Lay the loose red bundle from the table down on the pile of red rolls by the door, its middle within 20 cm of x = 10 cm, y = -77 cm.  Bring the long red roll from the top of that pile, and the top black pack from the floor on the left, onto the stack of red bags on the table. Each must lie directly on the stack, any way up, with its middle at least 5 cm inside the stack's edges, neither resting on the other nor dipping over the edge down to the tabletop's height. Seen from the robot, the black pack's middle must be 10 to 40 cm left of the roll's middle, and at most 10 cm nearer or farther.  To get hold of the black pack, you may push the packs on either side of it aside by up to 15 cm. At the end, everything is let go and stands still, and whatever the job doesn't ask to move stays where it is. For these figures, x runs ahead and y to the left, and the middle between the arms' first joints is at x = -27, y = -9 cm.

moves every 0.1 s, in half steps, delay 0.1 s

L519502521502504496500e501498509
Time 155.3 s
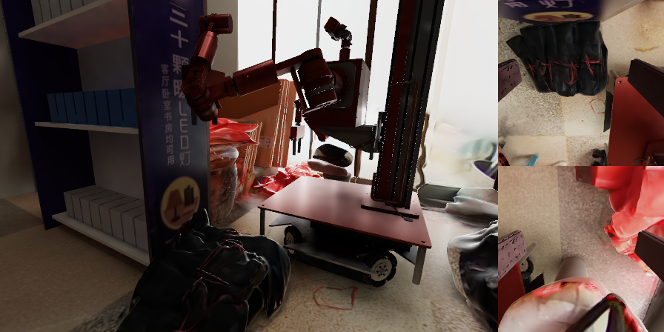C513 R579568631501600500547499588094e624538638 L463512458497600500552502585094e465488421

L570504568511508487500e499494531
L633504603514514473500e499492554
L676498598509518464500e501486564
L675494564502518464500e503486561
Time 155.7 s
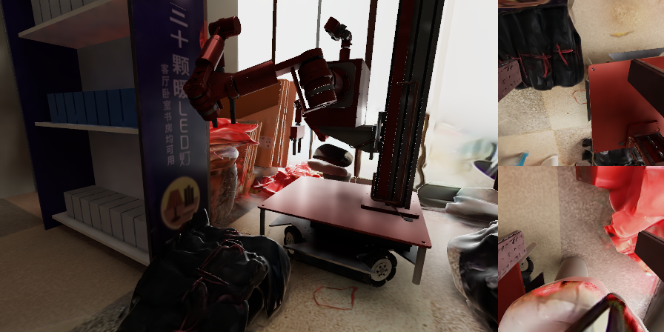C513 R579568631501600500547499588094e624538638 L489513476516599506559485580094e465487428

L618494528497510476500e505490539
L545496509499502491500e502496515
L504498500
hold
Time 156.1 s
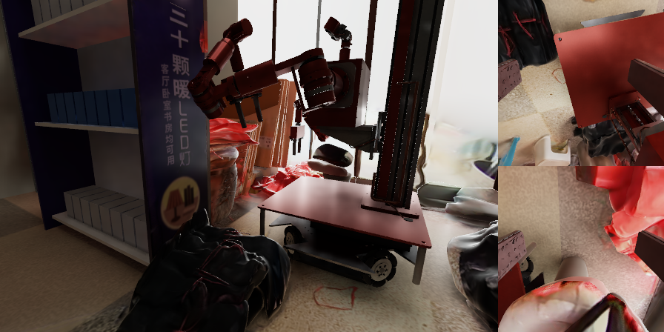C513 R579568631501600500547499588094e624538638 L505513480527596504561480577094e466486435

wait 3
L499498503e501498502
L500500507502502499500e499500503
L502504515506506499500e501506502
L503508521508506498500e501510502
L503510528510508497500e501512502
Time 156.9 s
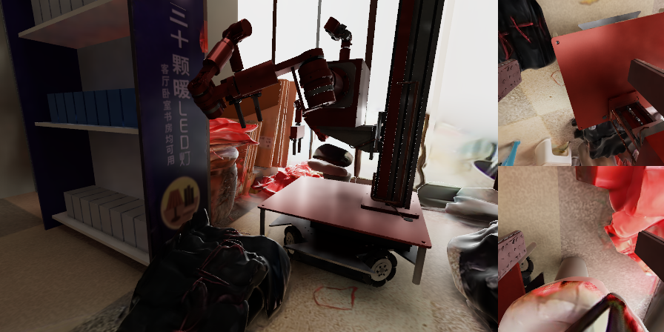C513 R579568631501600500547499588094e624538638 L505513483527596508563476574094e466487435

L505510536514510496500e501514502
L504512542517510497500e503516501
L502514547518512499500e503520501
L501516553521514499500e504522502
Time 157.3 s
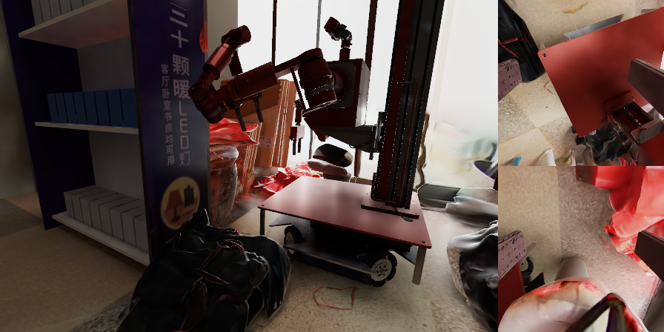C513 R579568631501600500547499588094e624538638 L505515491530594515568468566094e466490435

L500516558523516500500e504524502
L497516562526518501500e505526501
L495518566527518503500e505528501
L490518569529518506500e505530501
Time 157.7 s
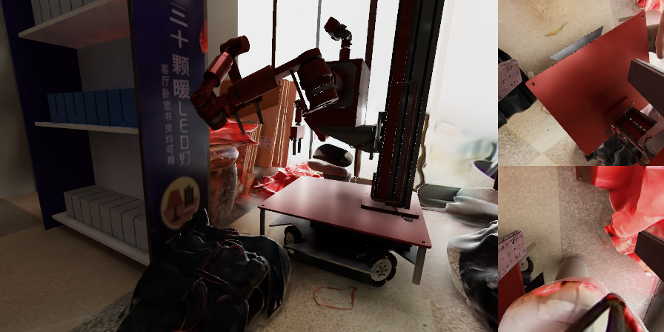C513 R579568631501600500547499588094e624538638 L505519504532590529576457549094e467495436

L489516572531520509500e507530500
L485516574533520513500e507532500
L483516573534520515500e509534499
L480516572535520519500e509534499
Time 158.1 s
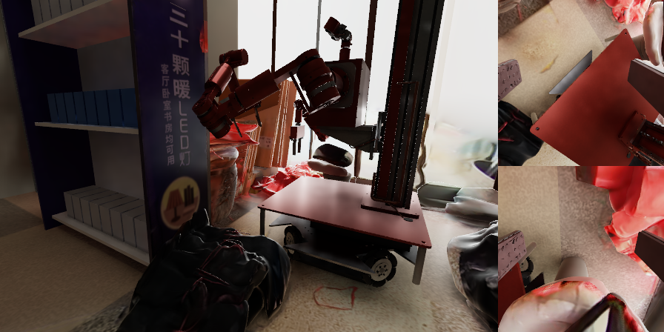C513 R579568631501600500547499588094e624538638 L502523522531582547587456521094e469502436

L477516572535522524500e512534500
L474512571534522526500e512534500
L475510568535522528500e513536499
L475510564535522532500e514536496
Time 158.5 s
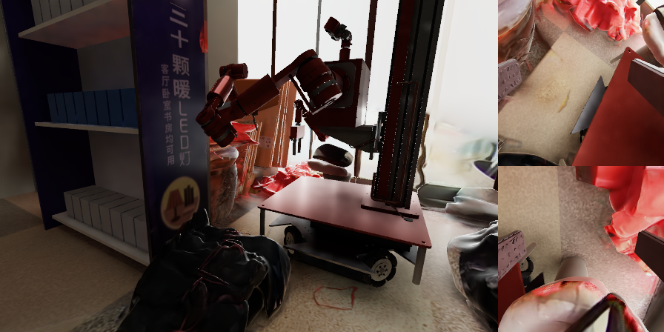C513 R579568631501600500547499588094e624538638 L497525538525573564596473494094e472510436

L473510560533520536500e515536498
L475508556532520539500e516534500
L478504553531520540500e517534497
L478500550530520543500e517532497
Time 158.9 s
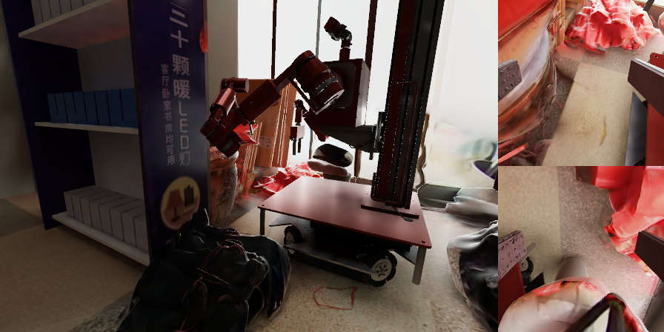C513 R579568631501600500547499588094e624538638 L492526549517563576597502477094e475516436

L481500546529520545500e519532496
L485500541527518546500e519532496
L489496537527516546500e519532496
L492494533525516546500e519530496
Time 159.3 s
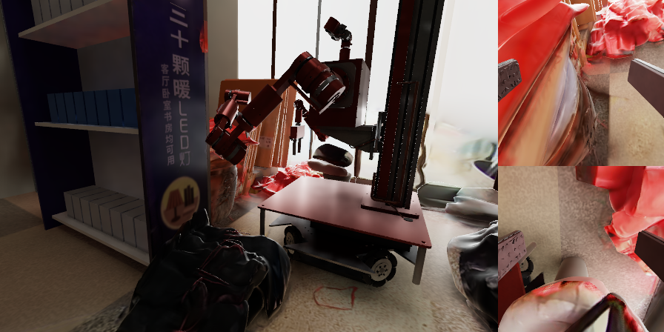C513 R579568631501600500547499588094e624538638 L488525560509547588583546467094e479524435

L493494527523516547500e519528496
L500494523521514548500e518526494
L503492521519512544500e519524496
L504490519519512544500e519524496
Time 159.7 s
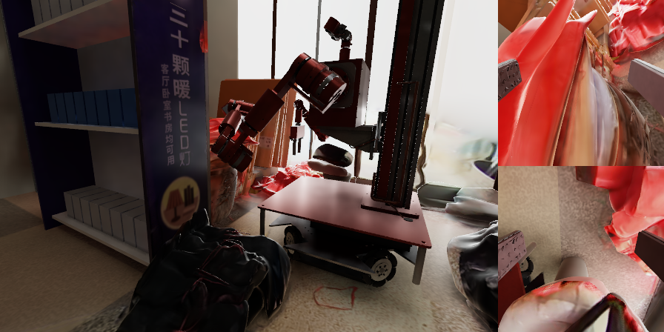C513 R579568631501600500547499588094e624538638 L488524565505536593560574469094e482529434

L506490515518512543500e518522494
L510492513516510539500e516520495
L512492509514508536500e516518495
L513490506512508532500e513516495
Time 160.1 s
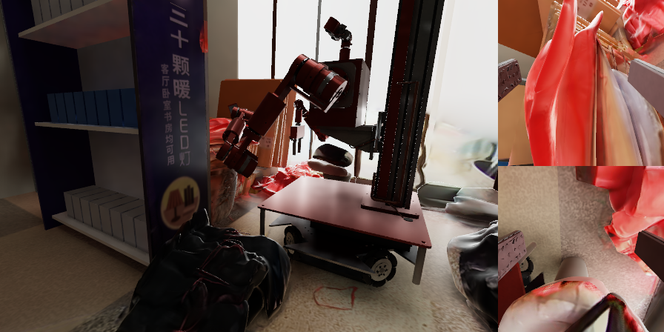C513 R579568631501600500547499588094e624538638 L491521568503523597527594477094e486534433

L513492506512506528500e511514496
L510494506511504526500e511512496
L509494504509504523500e510510497
L508494502507504517500e508508498
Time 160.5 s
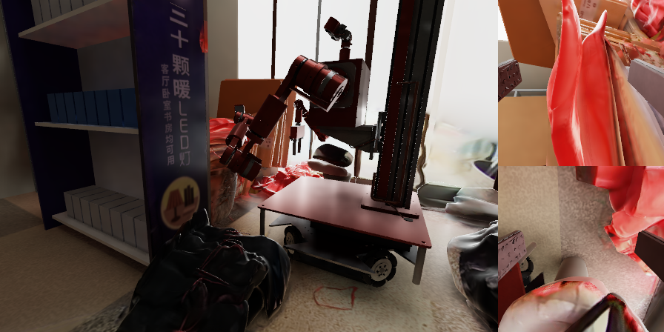C513 R579568631501600500547499588094e624538638 L494519570503515599506599484094e489537432

L507498500504502511500e505506497
Le502502499
Le500500500
hold
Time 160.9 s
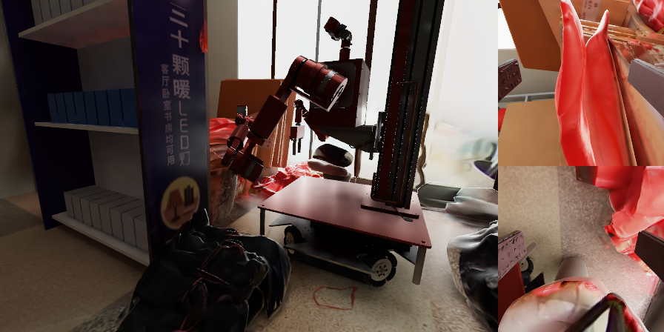C513 R579568631501600500547499588094e624538638 L495519570504514599501599486094e490538433

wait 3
L500500512
L500502523
L500504528
L502504527
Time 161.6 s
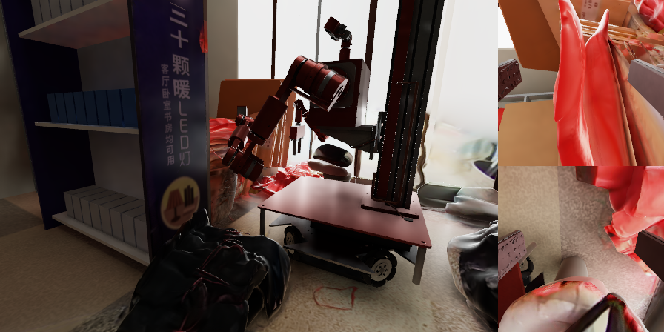C513 R579568631501600500547499588094e624538638 L495520574503514599502599486094e491538436

L502502527e519510528
L503502528e523512531
L501500518
L500500516501502502500
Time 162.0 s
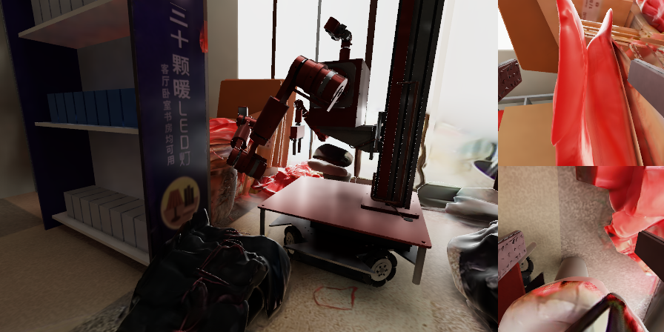C513 R579568631501600500547499588094e624538638 L496520579504514599501599486094e493539441

L500502523
L500504528e522508529
L502504527e527512530
L506500529
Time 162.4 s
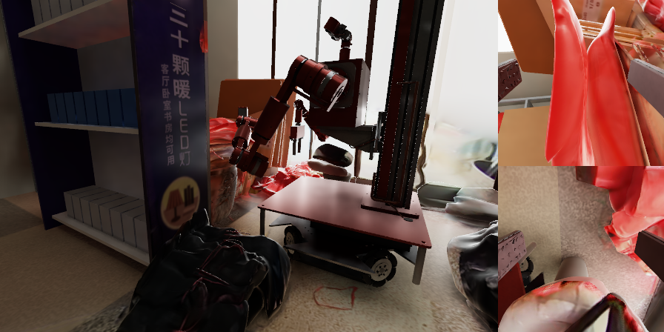C513 R579568631501600500547499588094e624538638 L496521584505513599500599487094e495539446

L503502528
L500502516
L500500516
L501502525e517502525
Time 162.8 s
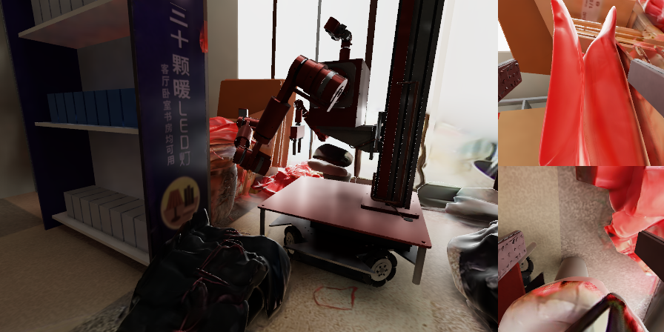C513 R579568631501600500547499588094e624538638 L496522589504514599501599486094e498539451

L500502528e521502527
L502500527
L502502527
L502502527
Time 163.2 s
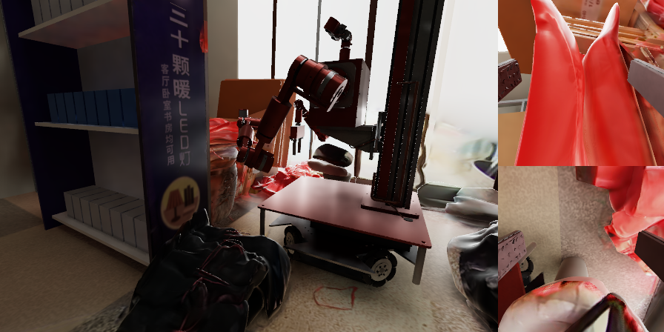C513 R579568631501600500547499588094e624538638 L496523595504514599500599486094e500538455

L500500516
L500502504500500500460
L501500502500500500460
L500500500500500500460
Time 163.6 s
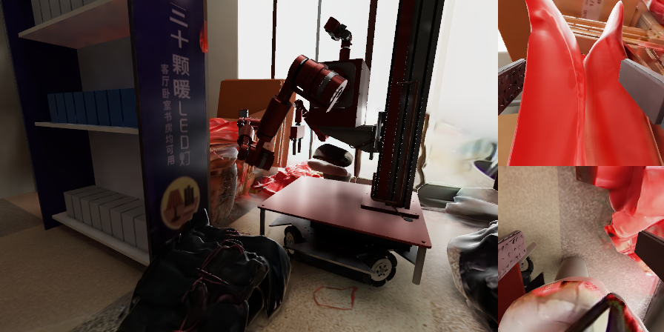C513 R579568631501600500547499588094e624538638 L496523597504514599501599486061e500537458

L500498500501500502460
L500500500501500502460
L500500500500500500460
L498500501500500500460
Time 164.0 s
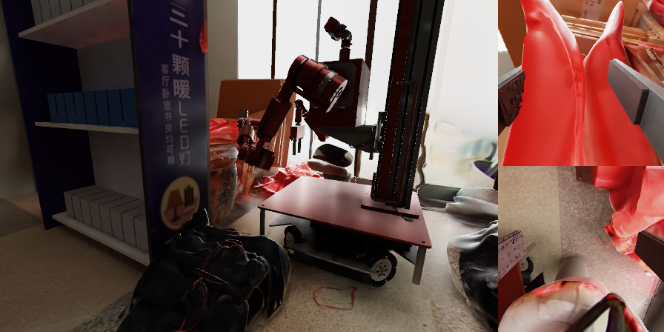C513 R579568631501600500547499588094e624538638 L496523597504514599501599486057e500537458

L491454489
L484410477500498500490
L472402465501496502490
L465412456500496500490
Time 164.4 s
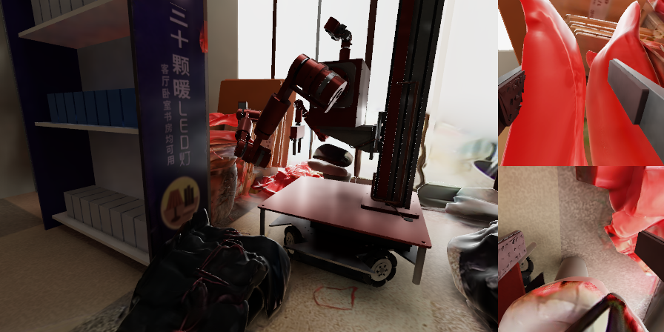C513 R579568631501600500547499588094e624538638 L494509593504513599501599486057e495533457

L458416448500494500490
L456418445
L455422443500496500490
L454422441500494500490
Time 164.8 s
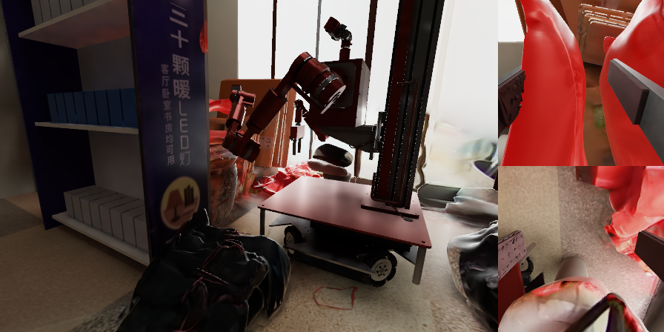C513 R579568631501600500547499588094e624538638 L484491581500514599502599486057e486525452

L453424440501494502490
L449428437501494502490
L470460464
L493492492e488484488
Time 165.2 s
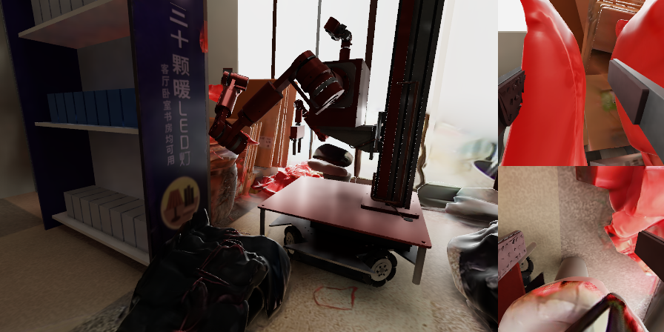C513 R579568631501600500547499588094e624538638 L474477569495513599501599487057e478517446

Le494492494
hold
hold
hold
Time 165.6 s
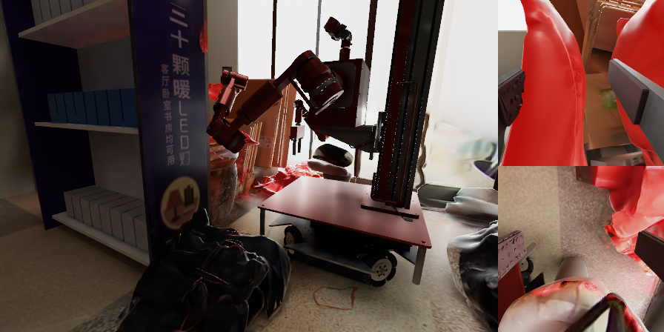C513 R579568631501600500547499588094e624538639 L475478570496513599502599487057e477516445

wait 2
R501498506e505498504
R506490522503504505500e520490518
R512478544504508511500e542478536
R521464562505510516500e562466549
R530450571507512519500e577454556
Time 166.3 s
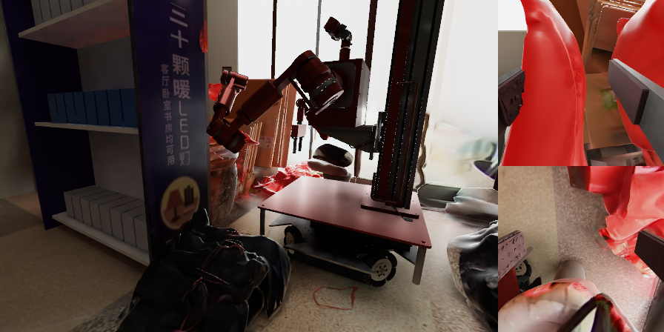C513 R581564639494600502551501586094e633533645 L475478570496513599502599487057e477516445

R537438574509512520500e591442555
R546428570509514520500e604432550
R554418561509514523500e615422541
R559414549509512523500e620418527
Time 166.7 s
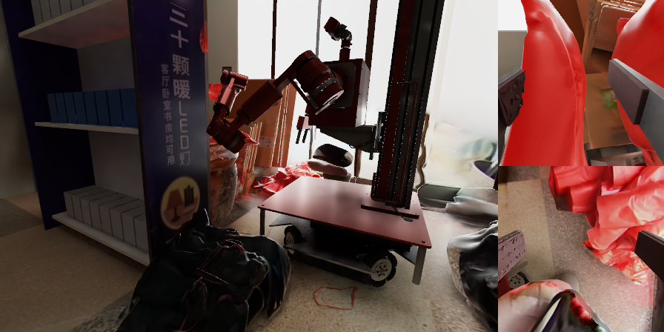C513 R590548654478597510559505581094e654520655 L475478570496513599502599487057e477516445

R562414533508512518500e619416513
R562418519507514517500e611416499
R557426506506512515500e603424486
R551438493504510511500e587432479
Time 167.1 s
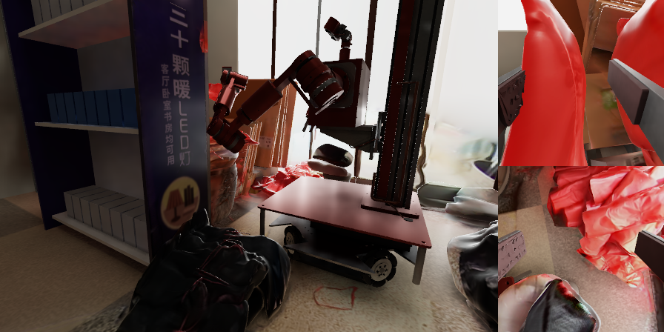C513 R602530658466593518565509576094e676504656 L475478570496513599502599487057e477516445

R540448488503508510500e570446477
R529464490501506506500e549460480
R515476494500504504500e529478485
R508492498e510490494
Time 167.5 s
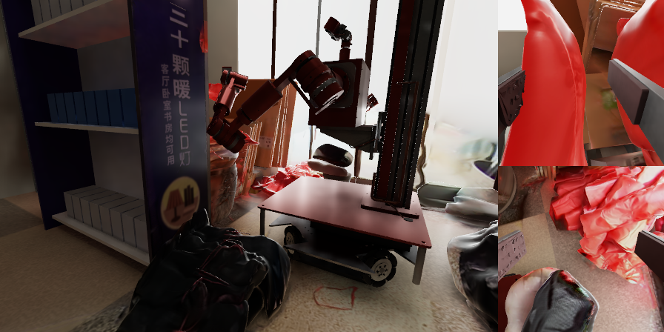C513 R609522656463590521568511573094e688495652 L475478570496513599502599487057e477516445

hold
hold
hold
hold
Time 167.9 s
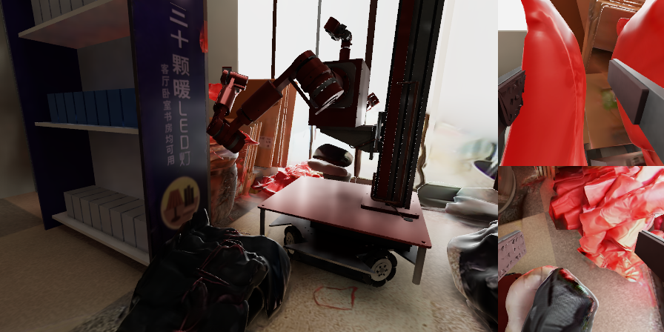C513 R609522656463591521568511572094e690493651 L475478570496513599502599487057e477516445

R501500502e517486493
R503502505500504500500e520484491
R511508510496510498500e514488492
R514506515496516498500e514486492
R517506520496522498500e515480491
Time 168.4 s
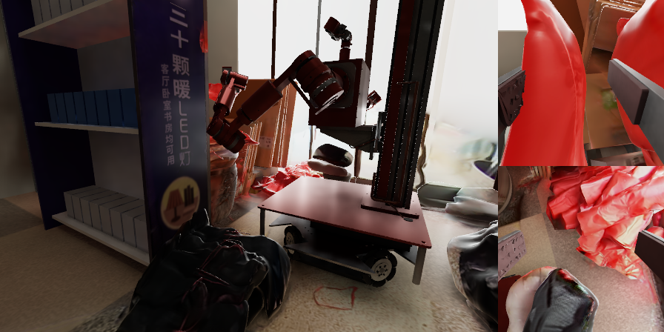C513 R611523657465591521573512567094e693490650 L475478570496513599502599487057e477516445

R520508526495526496500e521472488
R524510530495530496500e522464487
R529512534497532495500e521458485
R531510540499536494500e516452488
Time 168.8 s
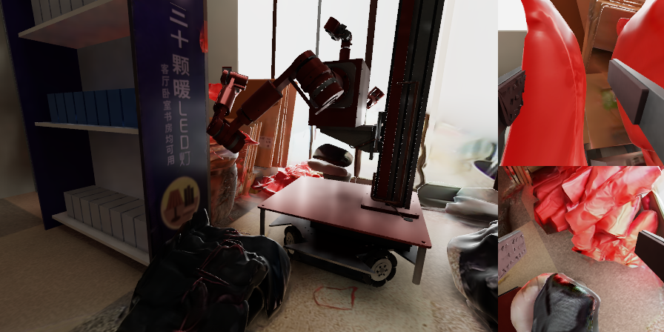C513 R616525664473593525587512548094e696483648 L475478570496513599502599487057e477516445

R533510543499538491500e511442491
R534510545503536489500e505436492
R534506550506538490500e499432494
R532504553507538489500e489430497
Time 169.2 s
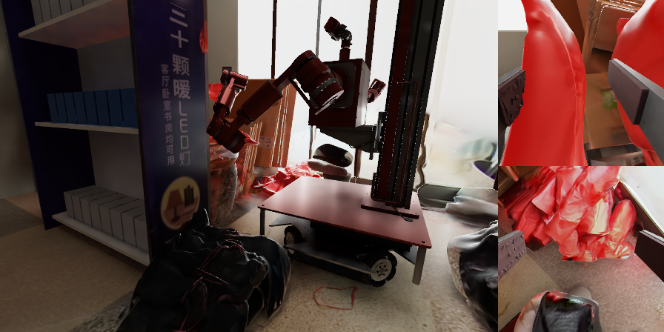C513 R624527674488594532598506520094e698471646 L475478570496513599502599487057e477516445

R528504555509536488500e479426503
R521504555512532488500e471426506
R512504556514528489500e459428510
R505506555514526489500e446432515
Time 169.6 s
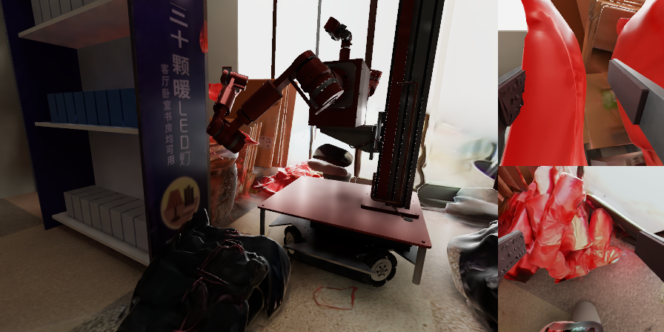C513 R630528686505591541600498492094e692457647 L475478570496513599502599487057e477516445

R495510554515524491500e435440520
R486518550517518490500e425448523
R475526545515514491500e416458527
R466534541515510494500e411470530
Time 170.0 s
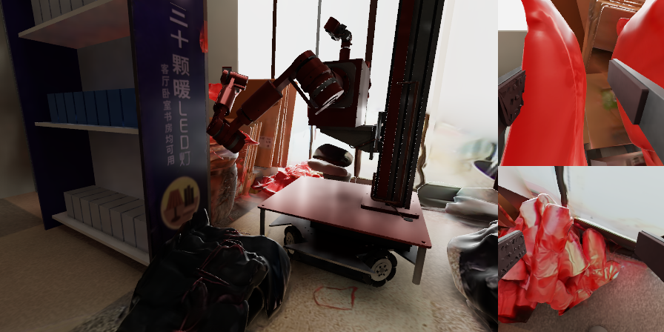C513 R629530698519584550596494474094e678447651 L475478570496513599502599487057e477516445

R458544534513506495500e406484530
R451556524511504496500e400496531
R446568515508502498500e402510530
R447580505505498497500e403522529
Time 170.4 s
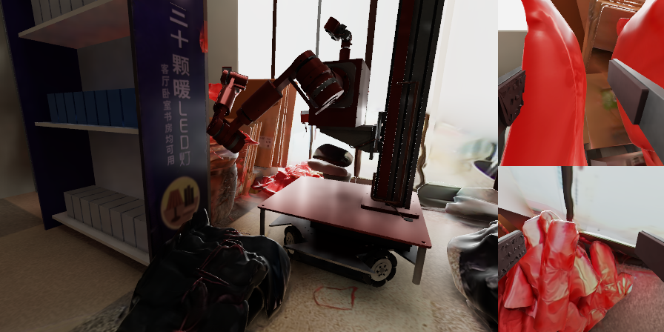C513 R621540705524578557594495467094e659445657 L475478570496513599502599487057e477516445

R446588495e406532525
R447596485498496501500e413542521
R454602476e421550519
R460604468497496502500e426554516
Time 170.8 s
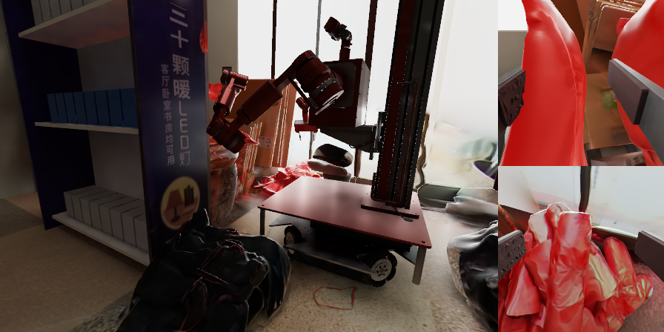C513 R612557704524577559594497467094e642451661 L475478570496513599502599487057e477516445

R463604461493496504500e434556511
R469600456492496502500e442558509
R477594453492498502500e450558506
R480586454489498502500e460554503
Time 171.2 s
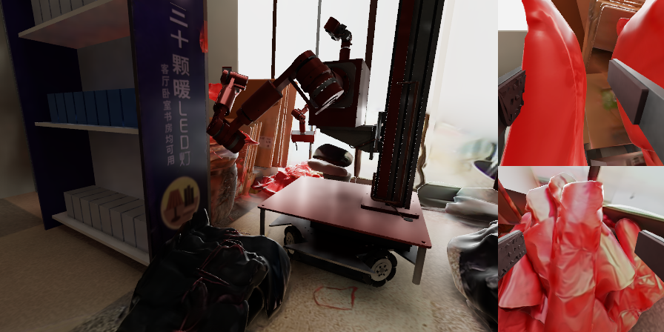C513 R606575698521579558594499467094e630461663 L475478570496513599502599487057e477516445

R485576455489496502500e468548500
R490564459492498502500e475540501
R491550466494498501500e481534500
R494536474494498501500e488524500
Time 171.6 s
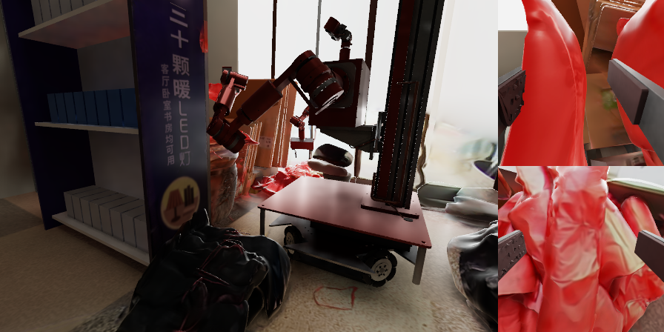C513 R604586692520581555594499467094e625468663 L475478570496513599502599487057e477516445

R496522481e493514500
R496516486
R495516487
R496514486
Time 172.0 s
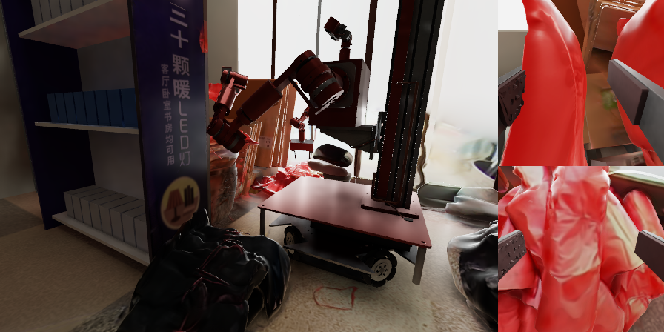C513 R604587692519581555594500467094e624469663 L475478570496513599502599487057e477516445

R495514484
R494516485
R498510492
R499506494
R498502497
